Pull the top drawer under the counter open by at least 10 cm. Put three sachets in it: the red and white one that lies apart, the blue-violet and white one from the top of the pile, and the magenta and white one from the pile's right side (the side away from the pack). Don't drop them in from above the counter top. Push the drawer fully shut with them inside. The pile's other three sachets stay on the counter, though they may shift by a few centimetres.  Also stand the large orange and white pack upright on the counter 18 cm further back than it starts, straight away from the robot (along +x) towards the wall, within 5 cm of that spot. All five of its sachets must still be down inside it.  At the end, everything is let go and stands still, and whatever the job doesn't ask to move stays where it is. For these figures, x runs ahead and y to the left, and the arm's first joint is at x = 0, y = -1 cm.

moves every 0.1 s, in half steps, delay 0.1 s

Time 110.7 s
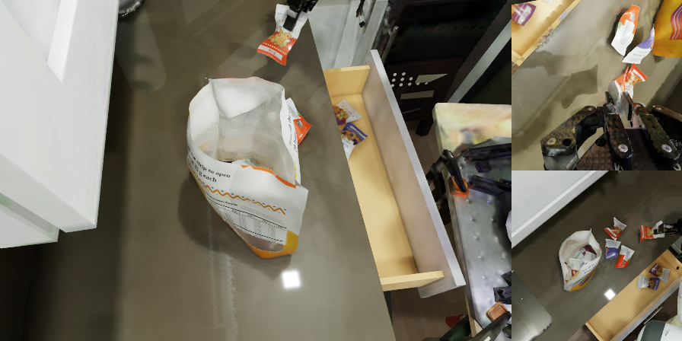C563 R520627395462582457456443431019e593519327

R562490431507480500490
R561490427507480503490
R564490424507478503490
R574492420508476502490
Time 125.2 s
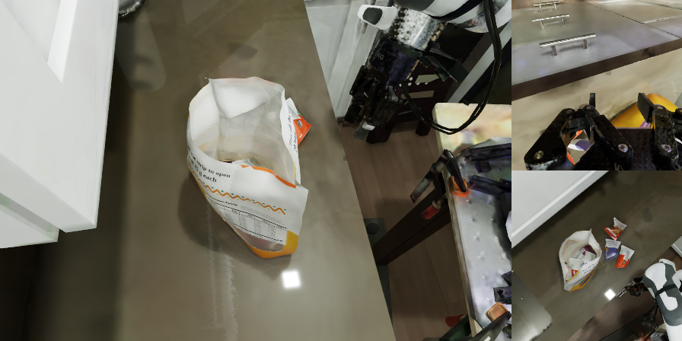C563 R548641342467584457508457410061e622500310

R453504457502488496512
R454508468503490498500
R444516468503492501515
R437524468503492501515
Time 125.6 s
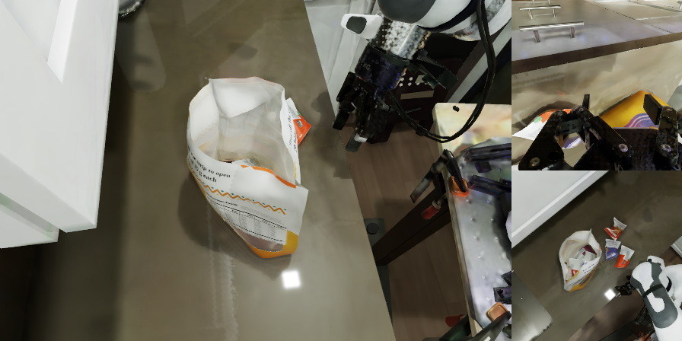C563 R541640335470584455514457411075e621500308

R432530464502492503513
R442528472502492503500
R455534473503496505500
R468534478502498506500
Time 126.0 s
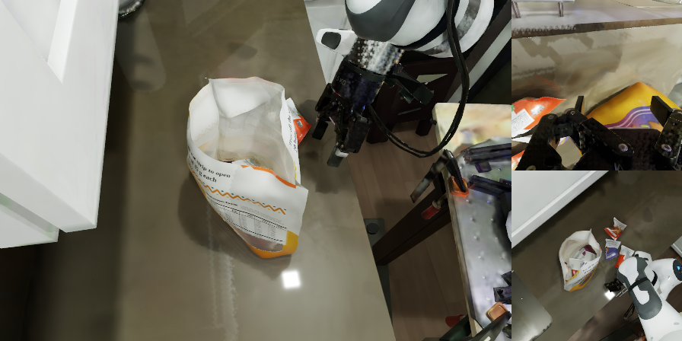C563 R531642328469583453517456412088e615502308

R478532479503500508500
R483530482503500508500
R488524486505498507500
R490520490505498507500
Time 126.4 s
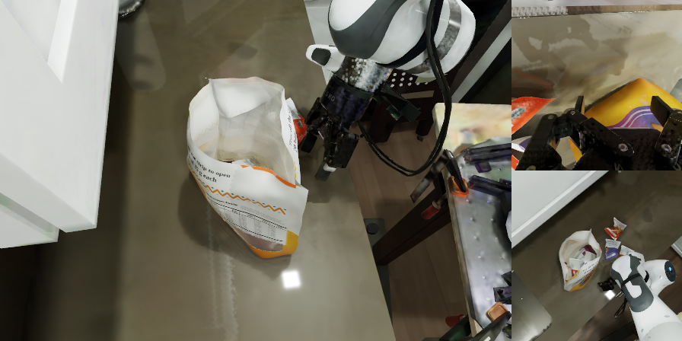C563 R526646323466581452517456412088e610503308

R491518494505498504500
R492516496505498504500
R493518497505498504500
R495518496505498504500
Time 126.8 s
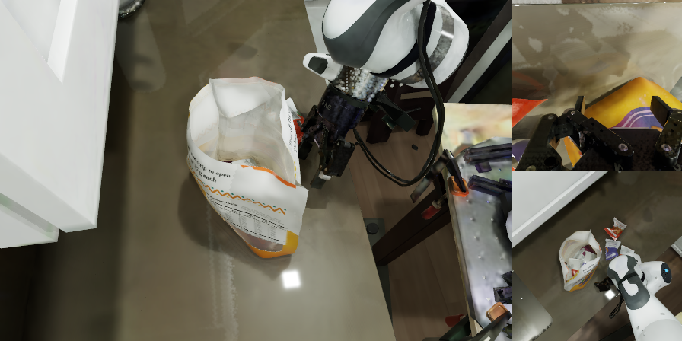C563 R524647320464580452518456412088e608504308

R497516499505498504500
R502514503507498503500
R503512508506498501500
R505510511506498501500
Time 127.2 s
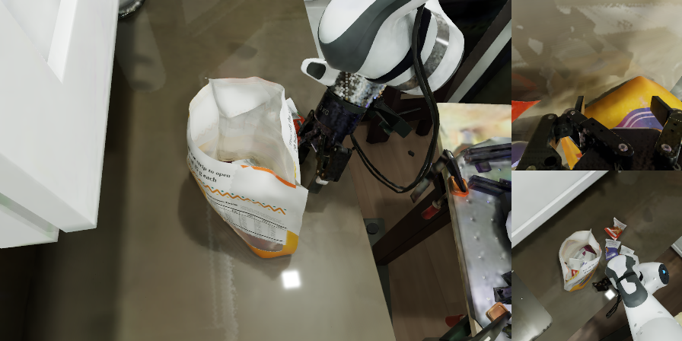C563 R523648319463580452518456412088e607505308

R507508510506498501500
R507508510506498501500
R506506508
R506504505
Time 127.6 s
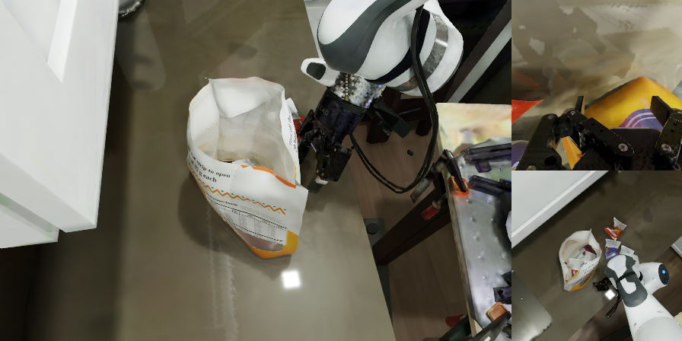C563 R523649320463580453519457412088e607505308

R507502503
R506502501
R504500499
R504500499
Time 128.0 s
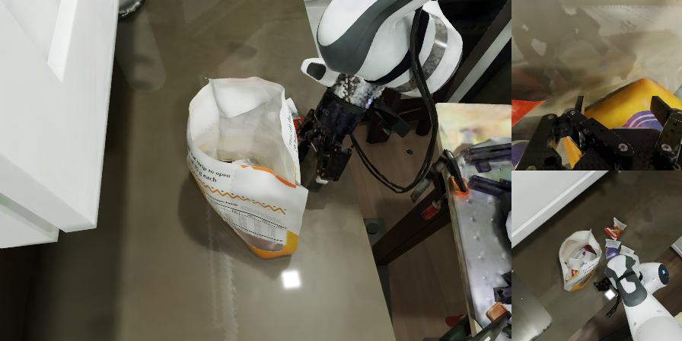C563 R523649320463581454519458411088e606505308

R504500499
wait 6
R478502493
R456506489
R442506486
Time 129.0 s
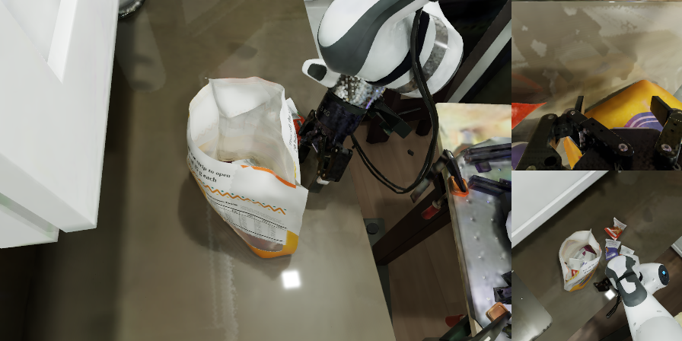C563 R523649320463581454519458411088e606505308

R432508486
R427512489499504498500
R426512490499510496500
R413512494499518496500
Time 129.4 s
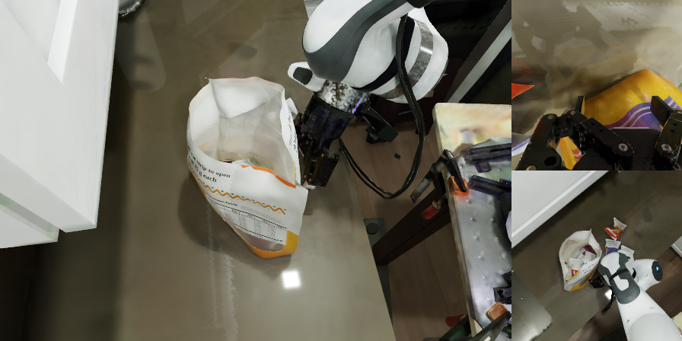C563 R516649317462580454521459411088e603506307

R403512494498526497500
R392510494498530497500
R386510496498530497500
R381510499498526497500
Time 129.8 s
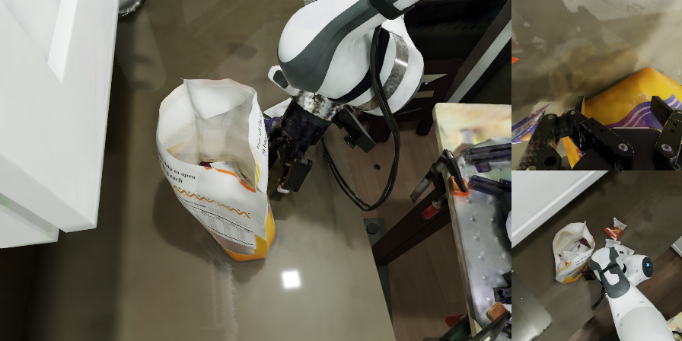C563 R505649317458581458512459409088e598509307

R377512502498524497500
R402512502496518498500
R406514504496518498500
R413514504496518498500
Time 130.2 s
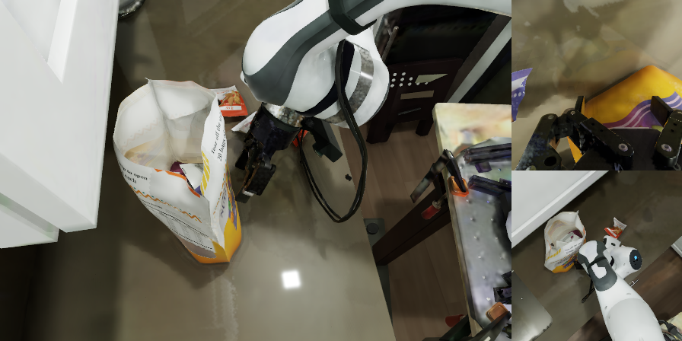C563 R492649316455581462504460409088e592513306

R414512506496518498500
R431510501496514498500
R438510501496512498500
R445510501498512497500
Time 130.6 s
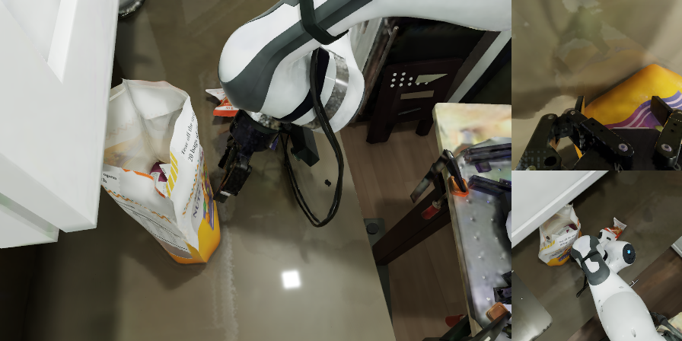C563 R483649316452581465499459409088e588516306

R448510502498510497500
R450510501498510497500
R454510500498508497500
R458510502498508497500
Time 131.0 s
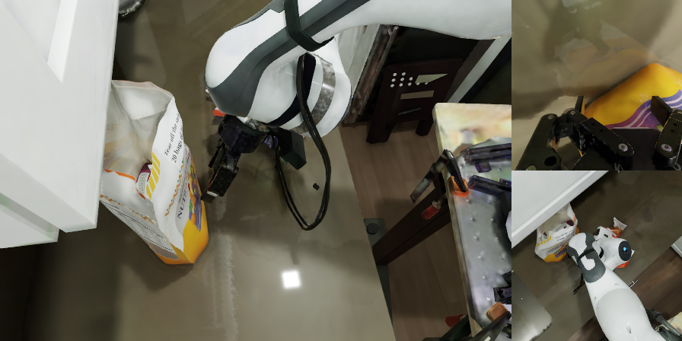C563 R478649316451580466496459409088e585518305

R461510503498506497500
R462510504498506497500
R466510504498506497500
R472510502499506496500
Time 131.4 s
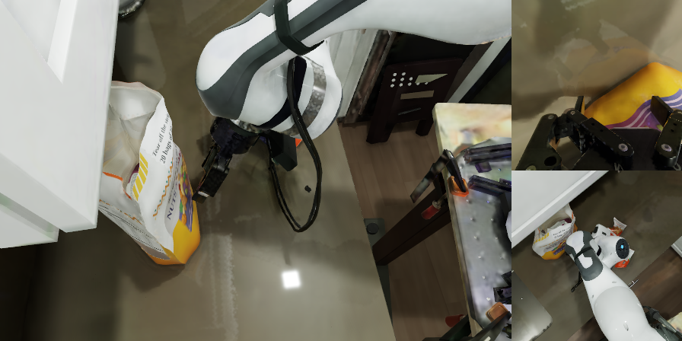C563 R475649316450580466494458409088e584519305

R478510503
R481510501
R484508501
R485508503
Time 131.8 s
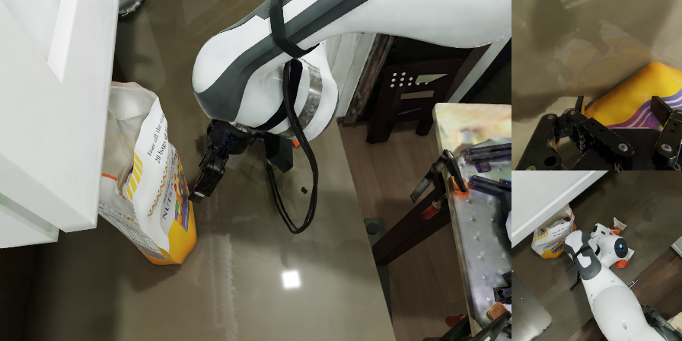C563 R474650316450580467493458409088e583520305

R487508502
R489506502
R493504500
R497502499
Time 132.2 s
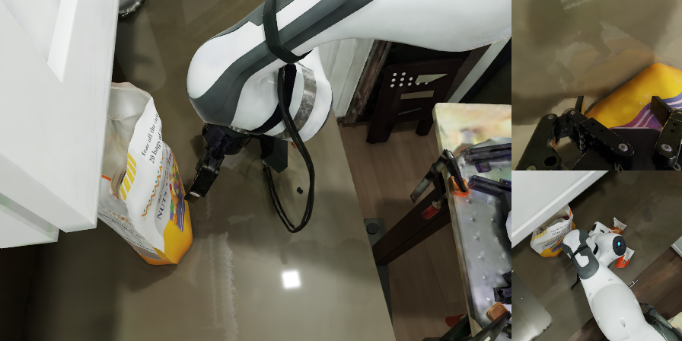C563 R472651317451581468491458410088e582521305

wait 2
R503498501
R503496501
R503496501
R503498501
R503498501
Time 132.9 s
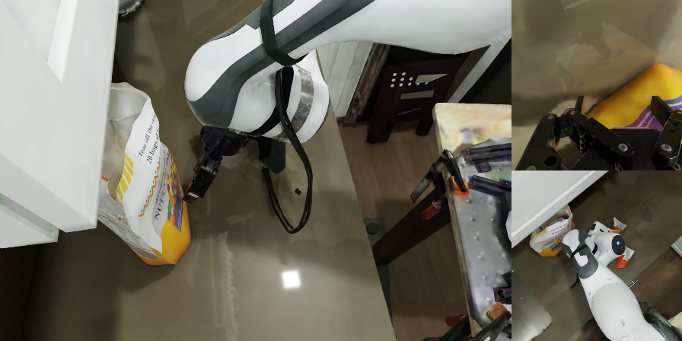C563 R471651317451581468491458410088e581522305

R504498499
R504498499
R503498498
R503498498
R527490496
R551482497
R572468499
R587452499
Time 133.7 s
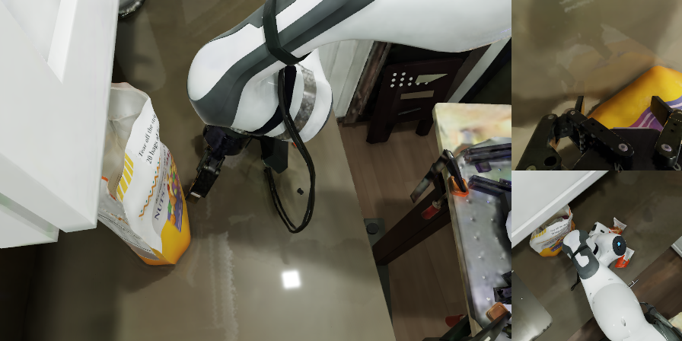C563 R473651317452581468490458410088e583520305

R599428503
R609412503
R619400503
R629394504
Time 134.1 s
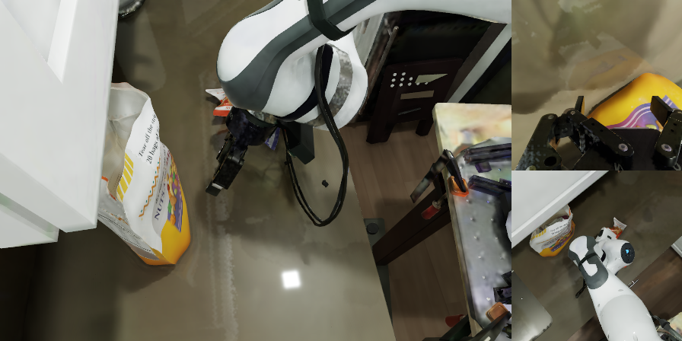C563 R484644318451581468489459410088e592513305

R604420499
R575446492
R547472487494498499500
R528492488494498499500
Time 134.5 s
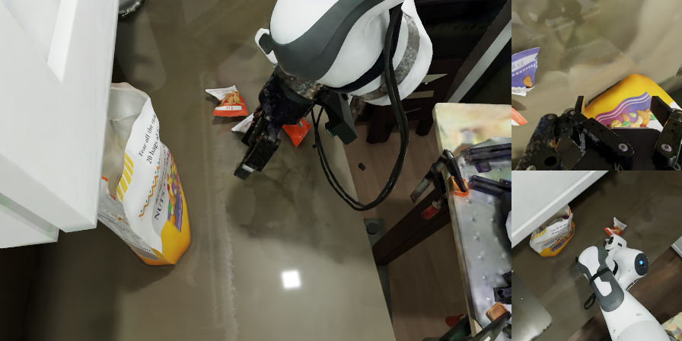C563 R495632320450581470491460409088e605505303

R519500489493498497500
R514500493
R509496496
R506494498
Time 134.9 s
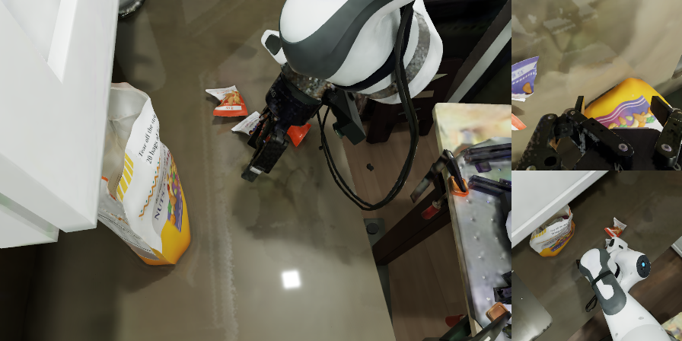C563 R498633319451581468492459409088e607504303

R503492498
R501494497
R501496497
hold
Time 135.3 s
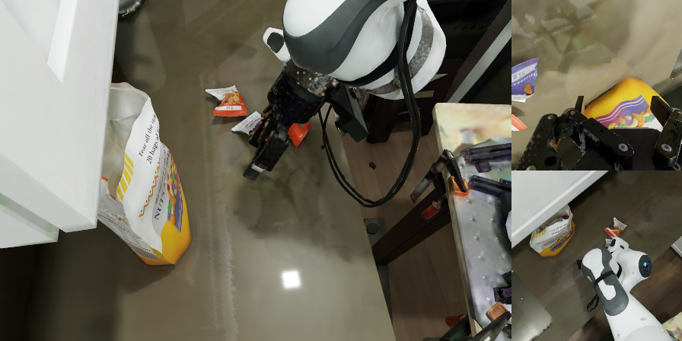C563 R498632319451581467492457410088e608504303

hold
hold
hold
hold
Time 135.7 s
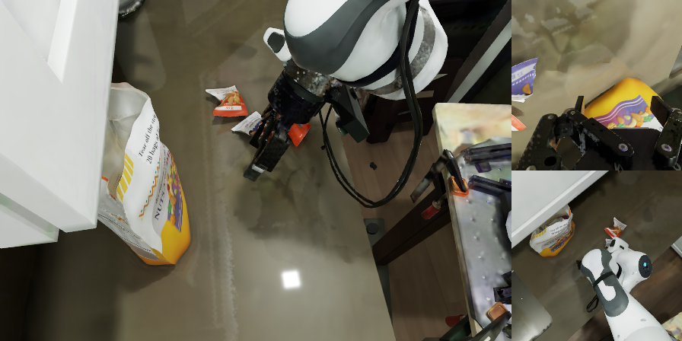C563 R498631318451581466492457410088e608504303

hold
hold
hold
hold
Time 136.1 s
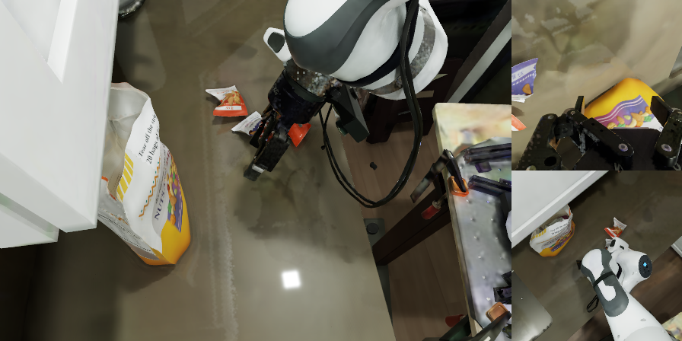C563 R498631319451581466492457410088e608504303

hold
hold
hold
hold
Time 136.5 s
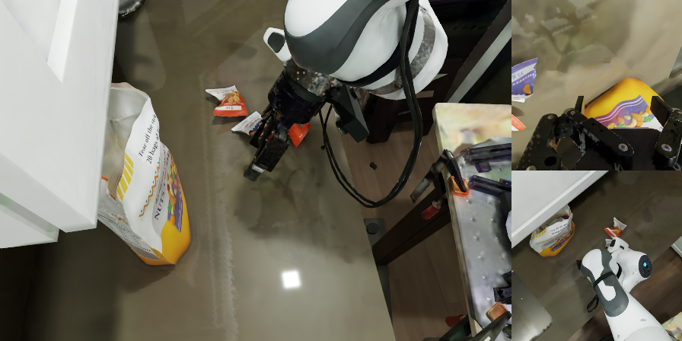C563 R498631319451581466492457410088e608504303

hold
hold
hold
hold
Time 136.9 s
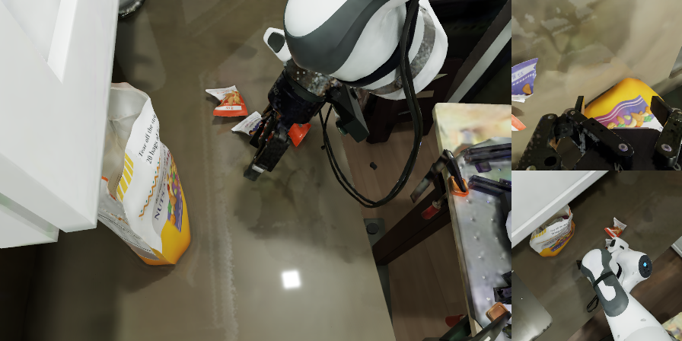C563 R498631319451581466492457410088e608504303

done
